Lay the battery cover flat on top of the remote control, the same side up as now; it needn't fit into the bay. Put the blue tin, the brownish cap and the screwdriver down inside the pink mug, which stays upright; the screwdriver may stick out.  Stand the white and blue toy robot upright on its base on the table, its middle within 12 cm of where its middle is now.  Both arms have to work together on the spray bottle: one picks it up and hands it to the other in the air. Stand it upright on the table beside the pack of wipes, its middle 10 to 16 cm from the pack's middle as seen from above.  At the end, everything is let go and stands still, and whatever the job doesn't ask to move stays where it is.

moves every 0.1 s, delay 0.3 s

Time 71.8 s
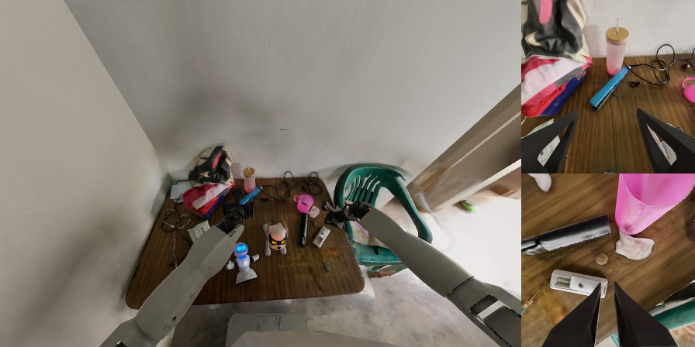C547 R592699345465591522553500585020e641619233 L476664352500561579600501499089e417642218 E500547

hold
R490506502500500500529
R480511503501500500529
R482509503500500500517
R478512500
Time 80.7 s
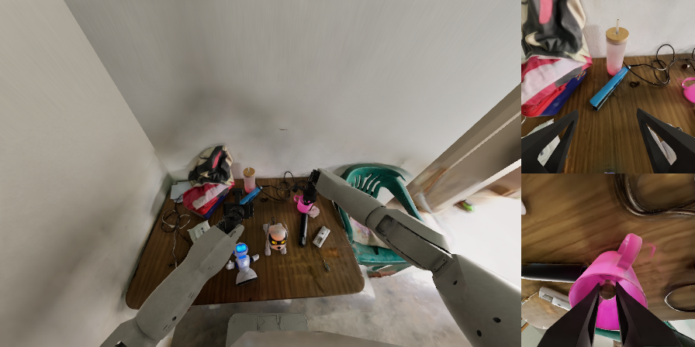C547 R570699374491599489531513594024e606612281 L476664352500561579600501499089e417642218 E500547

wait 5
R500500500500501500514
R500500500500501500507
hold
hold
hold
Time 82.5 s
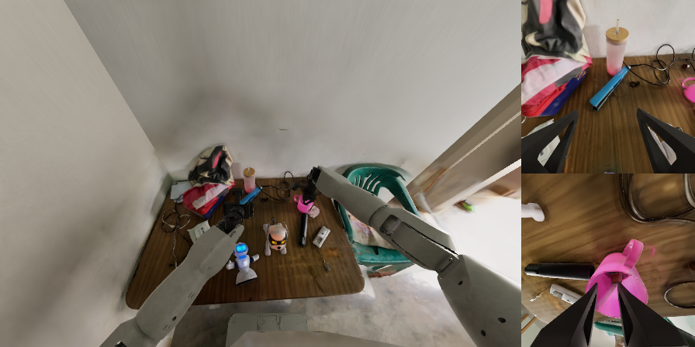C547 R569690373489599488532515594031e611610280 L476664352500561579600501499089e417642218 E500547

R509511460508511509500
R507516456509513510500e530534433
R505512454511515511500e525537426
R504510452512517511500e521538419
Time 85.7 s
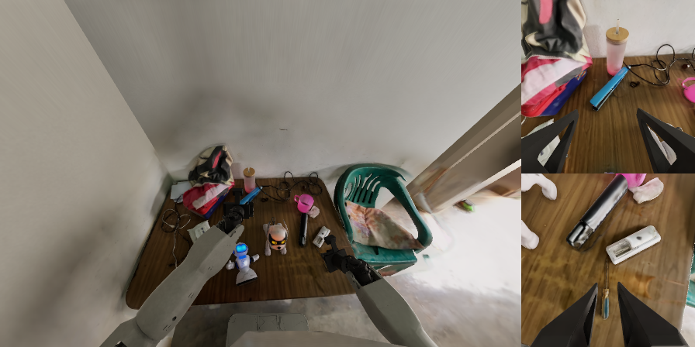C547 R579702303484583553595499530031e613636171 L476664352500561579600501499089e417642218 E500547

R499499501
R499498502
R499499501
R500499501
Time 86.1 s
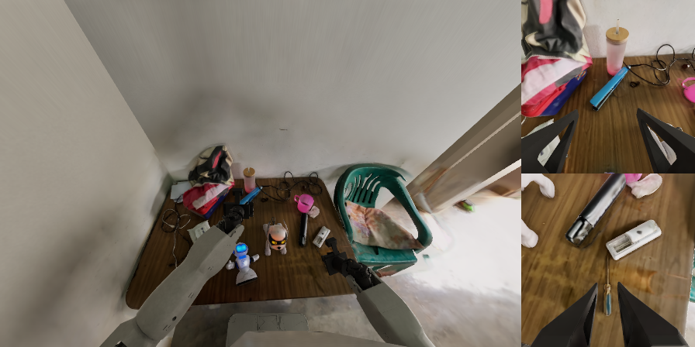C547 R579702303484583553595500530031e613635171 L476664352500561579600501499089e417642218 E500547

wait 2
R499502502499500499488
R498504504498500499488
R498505504498500500494
R500504506
R501507505498501499500e506501511
R499507504e508500511
R499505505498500499500
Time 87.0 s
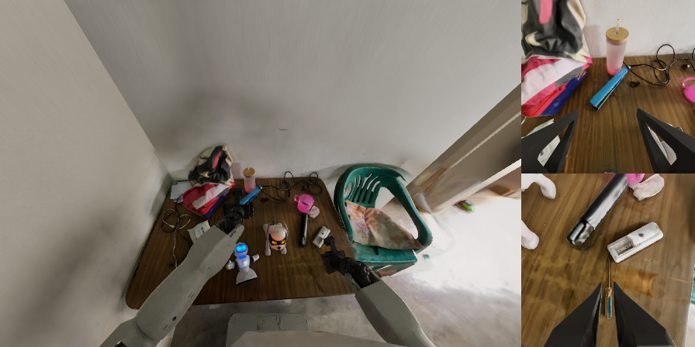C547 R579703304484584553595499530018e613636172 L476664352500561579600501499089e417642218 E500547

R504504507
R502505506498500499500
R500506505
R499506505498500499500e507500512
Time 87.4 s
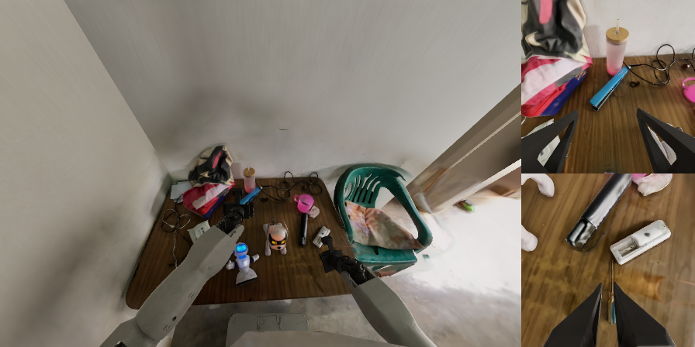C547 R577705305484585551596500529018e614636176 L476664352500561579600501499089e417642218 E500547

R499505504e509499512
R501504505498500498500
R504505507
R502505506
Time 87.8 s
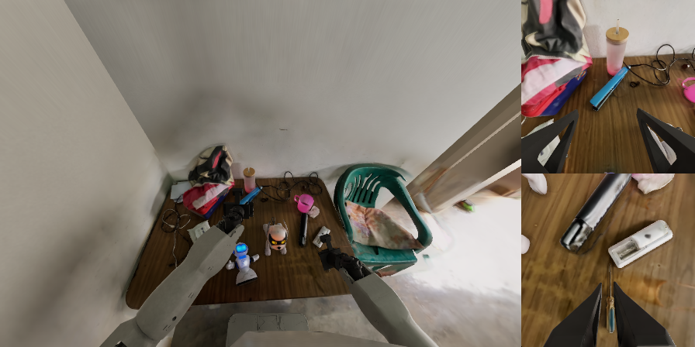C547 R575708306484586548596501530018e615637179 L476664352500561579600501499089e417642218 E500547

R499506505498500500500e507500512
R499506504e509499514
R500504506498500499500
R505503508
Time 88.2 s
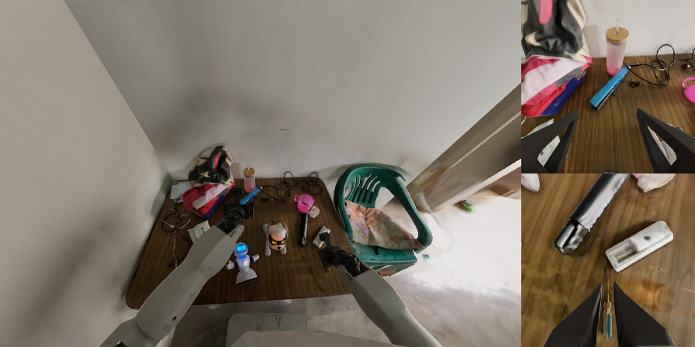C547 R576709309486587547596499529018e617637182 L476664352500561579600501499089e417642218 E500547

R500500500500500500500
R500500500
hold
hold
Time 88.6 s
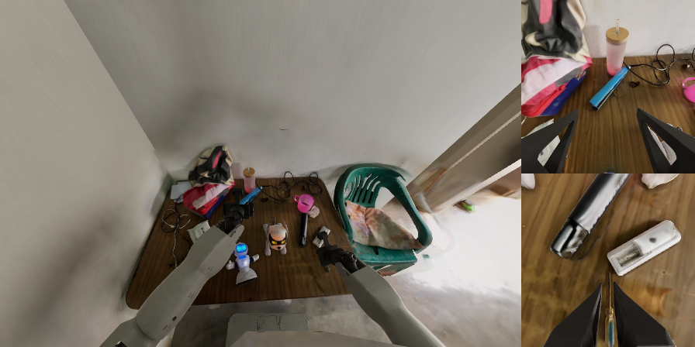C547 R576710311487588546596499529018e618637185 L476664352500561579600501499089e417642218 E500547

hold
R501502501499501499500
R501504503
R501505504
R501505504499500499500e509498511
R501504503e512496511
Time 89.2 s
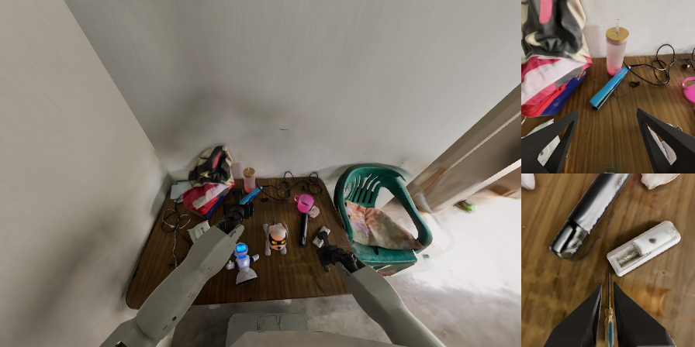C547 R577711310487588546596499528018e618637186 L476664352500561579600501499089e417642218 E500547

R502503502
R508503504
R504504502
R500500500
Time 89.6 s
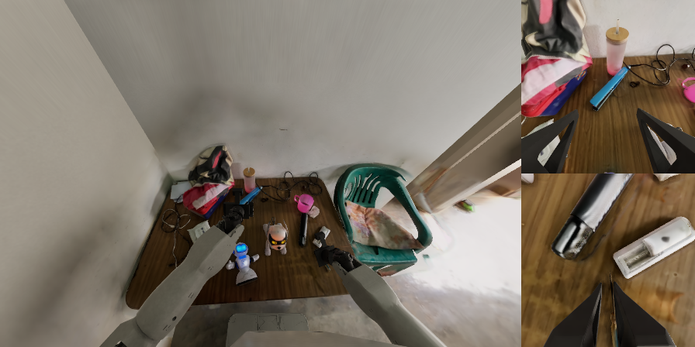C547 R575713310486589544596500529018e619637188 L476664352500561579600501499089e417642218 E500547

R500500500500500500500
hold
hold
hold
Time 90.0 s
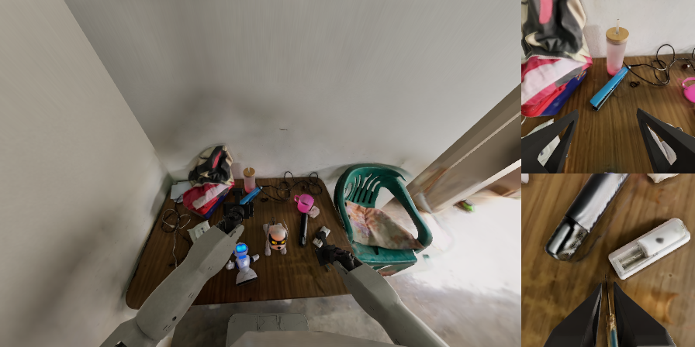C547 R576713311487589544596500529018e620637188 L476664352500561579600501499089e417642218 E500547

R500501500500500500482
R500501500500500500482
R501500500500500500494
hold
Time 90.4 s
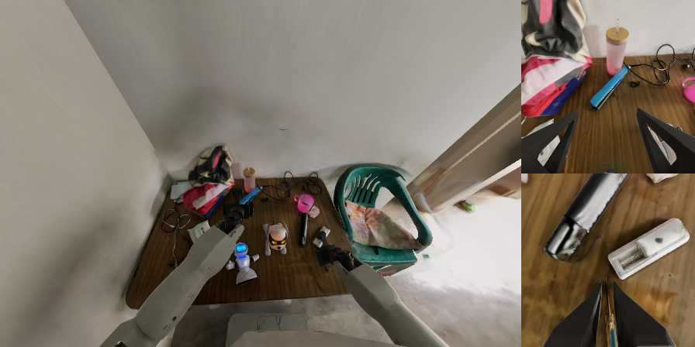C547 R576713311487589544596500529007e620637188 L476664352500561579600501499089e417642218 E500547

hold
hold
R500488500
R500476501
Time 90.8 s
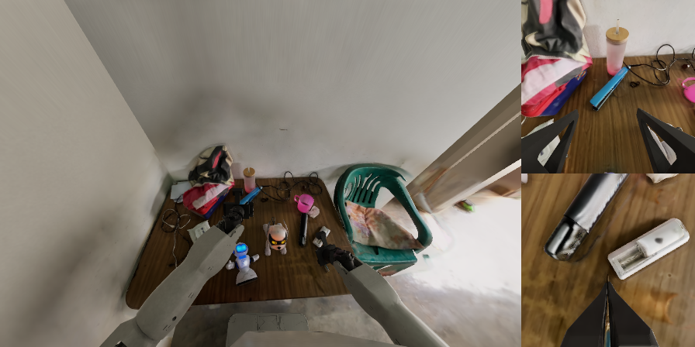C547 R576713311487589544596500529002e620637188 L476664352500561579600501499089e417642218 E500547

R500461512505500501499
R500453522510500502499e518491506
R501455533514501504499e519491512
R503459543518501504499
R501460549520501504499
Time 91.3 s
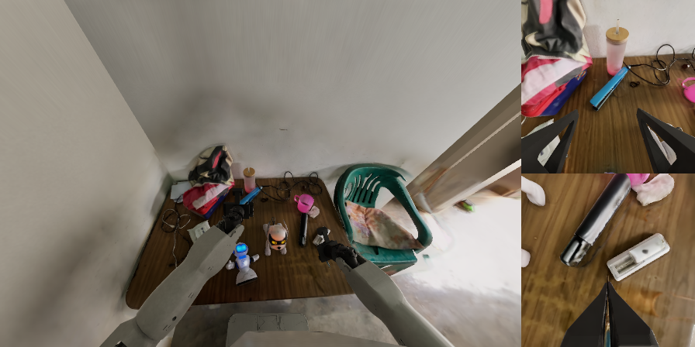C547 R575700315485585550596500528002e622636189 L476664352500561579600501499089e417642218 E500547

R499461547519501505499
R499462546518501505499
R501461547519501505499
R500461547519501505499
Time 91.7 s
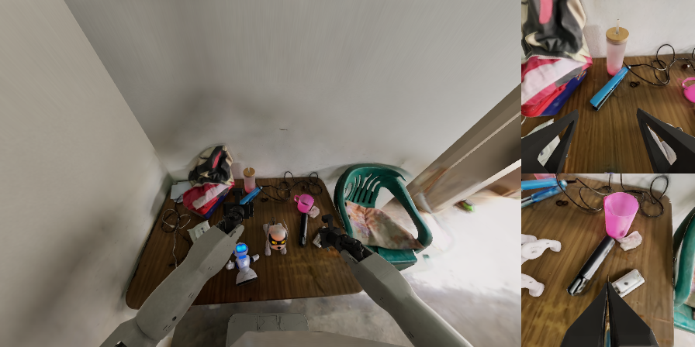C547 R575683334480567572596499527002e625635195 L476664352500561579600501499089e417642218 E500547

R500462545518502505499
R500470537514502504499
R499476529511501504499
R500487515506500502499
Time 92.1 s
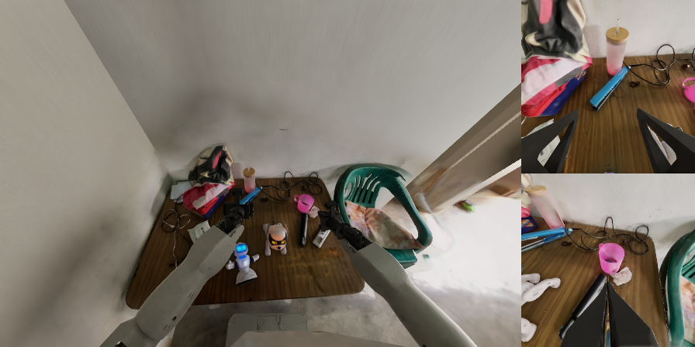C547 R575670349478548585597499526002e623636200 L476664352500561579600501499089e417642218 E500547

R501495506
R501499501
hold
hold
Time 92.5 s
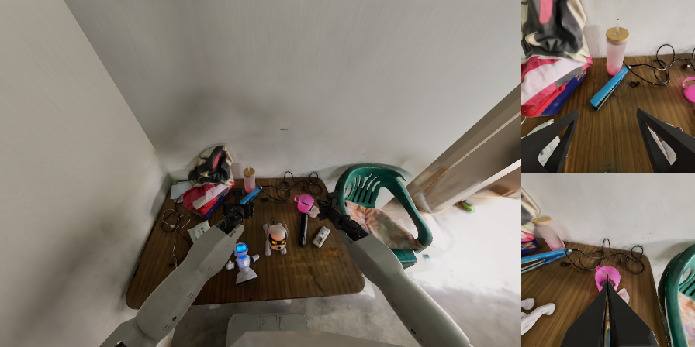C547 R575664357477538589597500525002e621638205 L476664352500561579600501499089e417642218 E500547

R498501512
R495503524502501500499
R492502536
R488500539503500501499
R488501540503500501499
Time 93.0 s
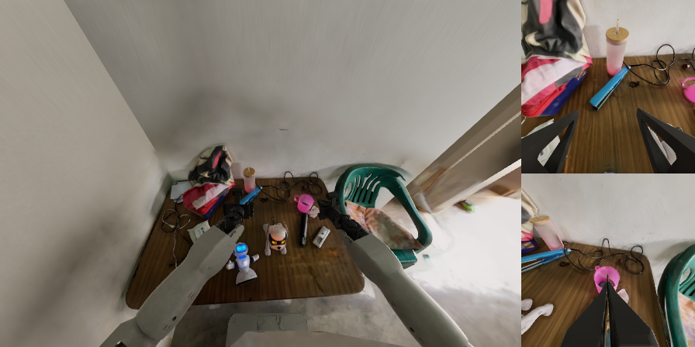C547 R575666360478538590597499525002e619639208 L476664352500561579600501499089e417642218 E500547

R494500526
R493500525
R490501530502499501499
R490507536
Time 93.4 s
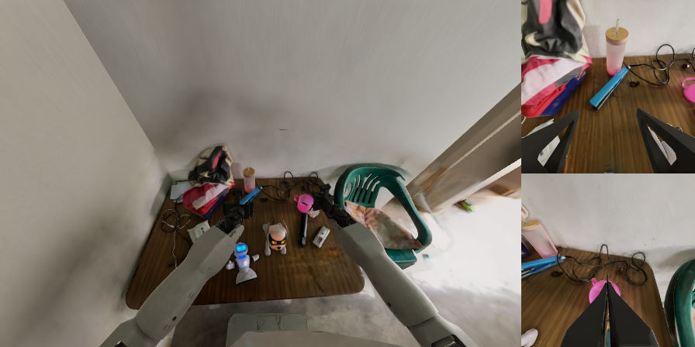C547 R572667374478535591597499524002e613641220 L476664352500561579600501499089e417642218 E500547

R492498528503501501499
R492506523
R492517522502500501499
R494523516
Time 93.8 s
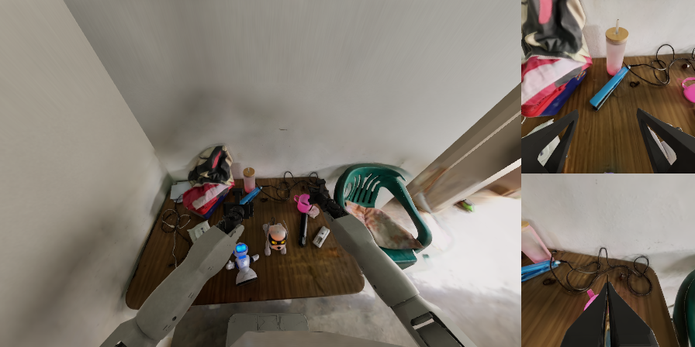C547 R570669385478534591597499524002e608642229 L476664352500561579600501499089e417642218 E500547

R496520505
R498516498
R500518495
R501517495
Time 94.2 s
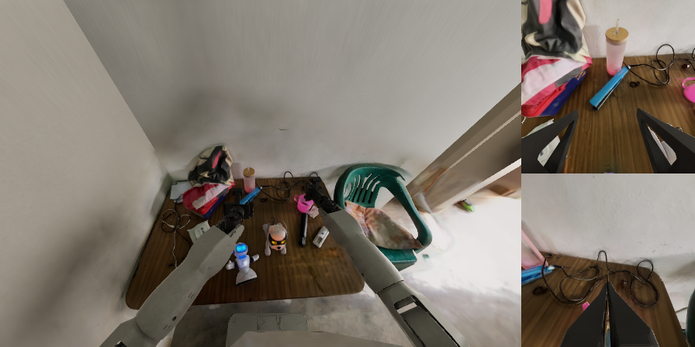C547 R567675390477532592597500524002e604642235 L476664352500561579600501499089e417642218 E500547

R500515495
R498513496
R498509497e493503497
R498507498e493503498
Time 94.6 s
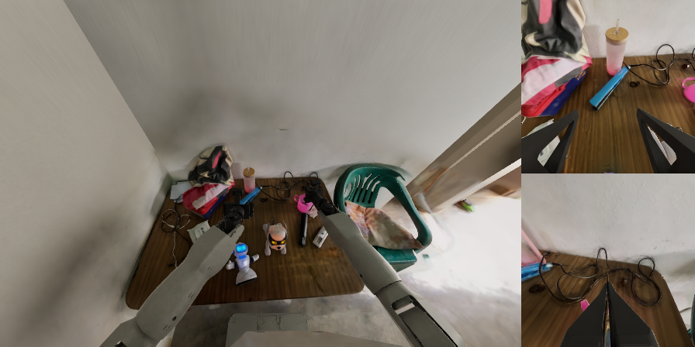C547 R568680389478531592597499524002e603643235 L476664352500561579600501499089e417642218 E500547

R497508498
R499509498
R500509497
R500507498
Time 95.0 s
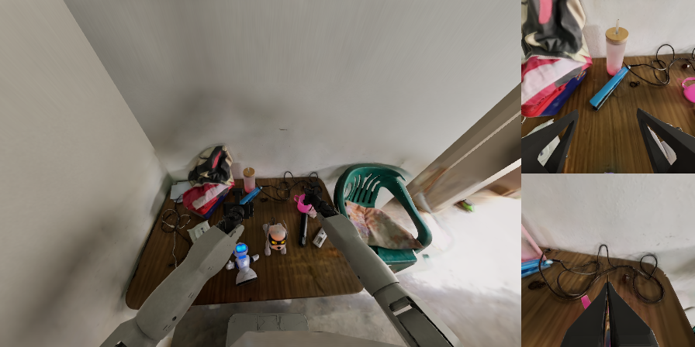C547 R568683389477531592597499524002e601643234 L476664352500561579600501499089e417642218 E500547

R499505498
R498503499
R498501499
R498501499
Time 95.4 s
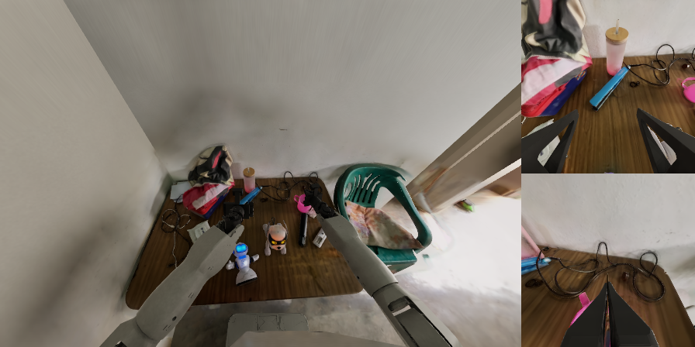C547 R569685388478531592597499524002e601643234 L476664352500561579600501499089e417642218 E500547

R498501499
R498501499
R498501499
R498501499
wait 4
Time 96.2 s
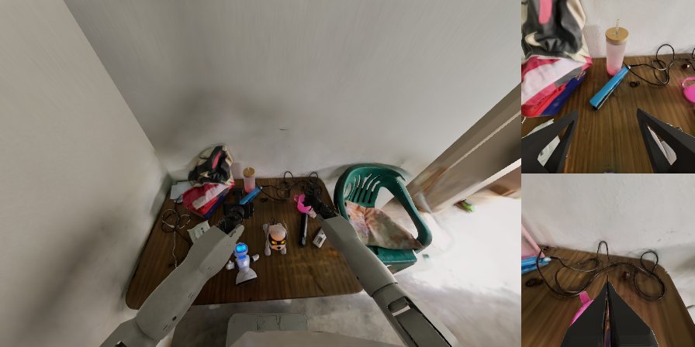C547 R568685388477532592597499524002e601644234 L476664352500561579600501499089e417642218 E500547

R501501500500500500525
R500500500501500500525
R500500500501500500519
hold
hold
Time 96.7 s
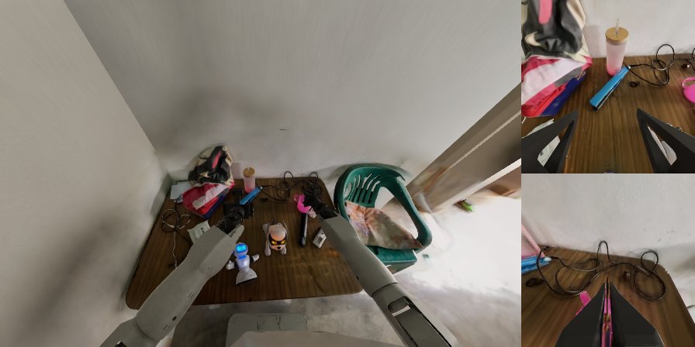C547 R568685388477531592597499524023e601644234 L476664352500561579600501499089e417642218 E500547

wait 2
R502491493 L500504489497499498500
R505481485 L500509479494499497500
R506476475498500500500 L500515469491499496500
R514477472497501499500 L502518465490499496500e510506471
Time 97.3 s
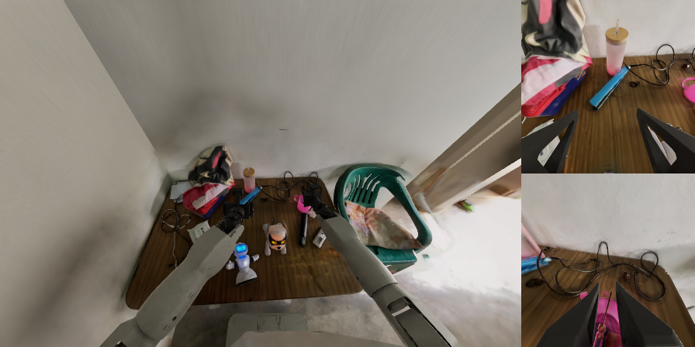C547 R568685387477531592597499524026e602644232 L476664351500562578600500499089e417643217 E500547

R515478470497501498500 L503518463490499495500e512506469
R512486466495502498500 L503518464490498495500
R511493462493502498500 L503518464490499495500
R511497461492502498500 L502517465490499496500
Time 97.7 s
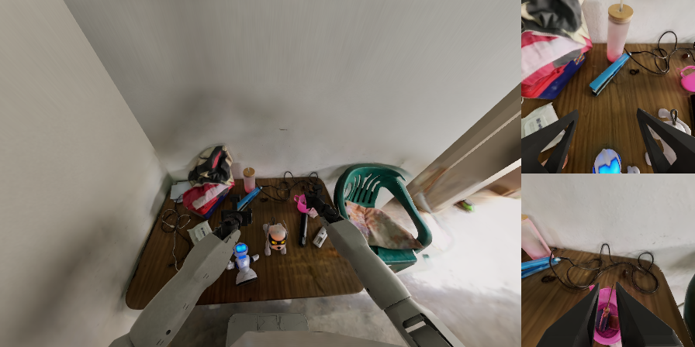C547 R569675378478533592597499524026e607643223 L475669340502571571600495502089e418644209 E500547

R508499473495502499500 L501511476493499497500
R509497474495502499500 L502511475493499497500
R509496469493502499500 L501513470492498496500
R511491464493502498500 L500514466491498495500
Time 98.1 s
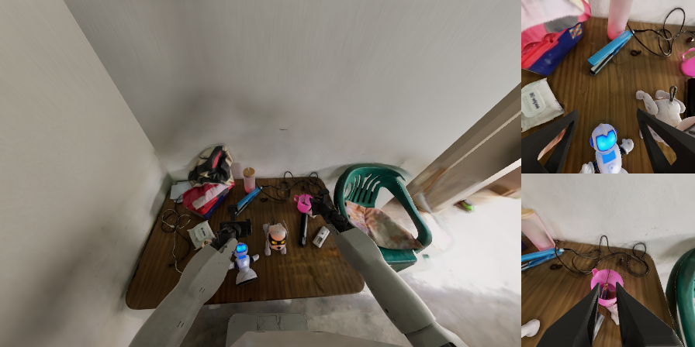C547 R573673364481542589598499521026e613642211 L475675327505579561599490505089e421644199 E500547

R508498476495501498500e504498479 L502513475493499497500
R505501483497501499500e500499485 L502512477493500497500e493496490
R504501486497501499500 L502510478494499497500e490495492
R503497487497501499500 L498509479494499498500
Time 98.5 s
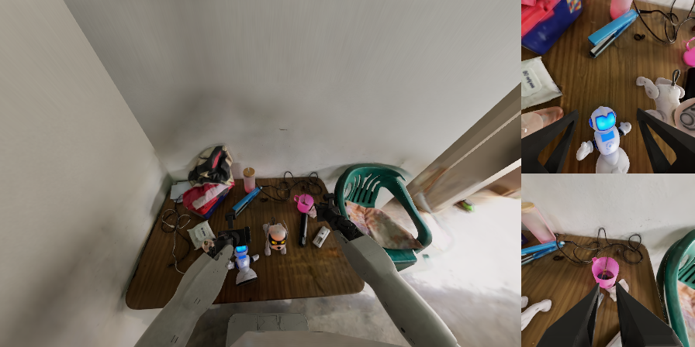C547 R576671353484549586598499519026e616641203 L475679316508585553599485508089e422644192 E500547

R504497489 L497509480495499499500
R504499491498501500500 L500508484495500498500
R504499495 L501506487496500498500e486494499
R503498499 L500504490497499499500e482493503
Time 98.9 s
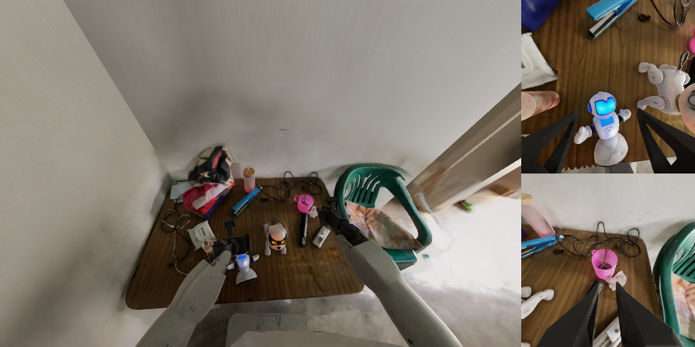C547 R577671349486552584598499517026e616640199 L475682309511588546598482511089e420643189 E500547

R502498501 L497503492498500500500
R502498501 L495502495
R502499501 L499502494499499499500
L500503493498499499500e486494503
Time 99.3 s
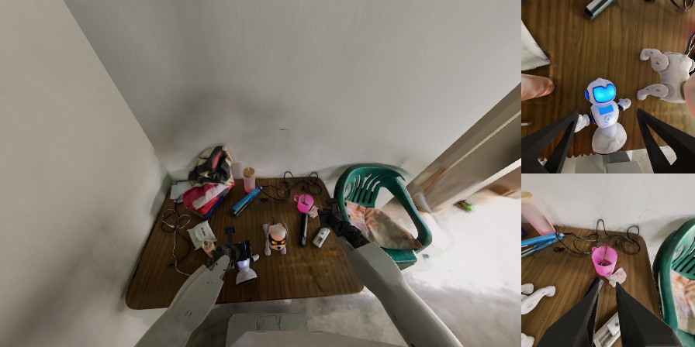C547 R577671347486553584599499517026e616640198 L476685304513590541598481511089e417641187 E500547

L501504493e482493506
L497502497
L495498503
L499498502
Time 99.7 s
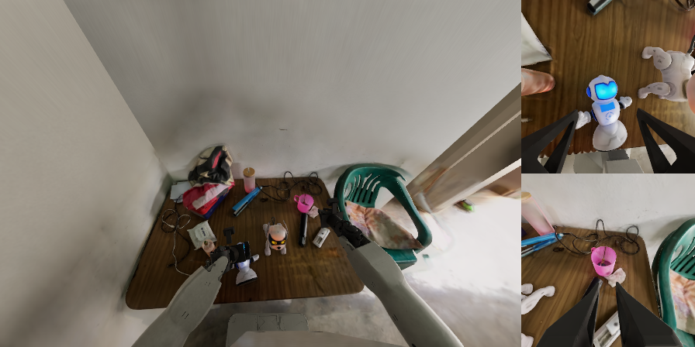C547 R578671347486553584599499517026e617640198 L477687300515591539597479512089e414640187 E500547

hold
hold
hold
L498506508497500499500
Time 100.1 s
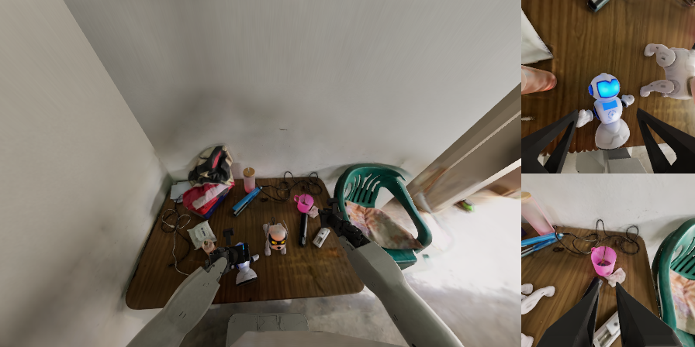C547 R578671347486553584599499517026e617640198 L475686301513591540597480513089e413639188 E500547

L496512516494500499500
L497518521492500498500e569528500
L502523520491500498500e562525507
L509529514491501497500e540517515
L508530512492501498500e514508521
L502515509497501499500
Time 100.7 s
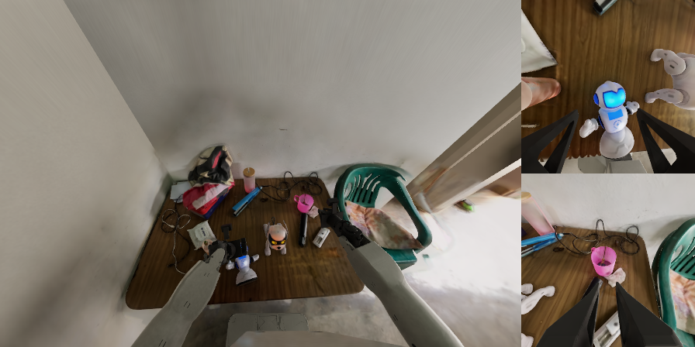C547 R578671347486553584599499517026e617640198 L473690307514593534597481514089e421643190 E500547

L499510505499500500500
L500512503498500500500e476494516
L501514502e470492520
L497510503e469490520
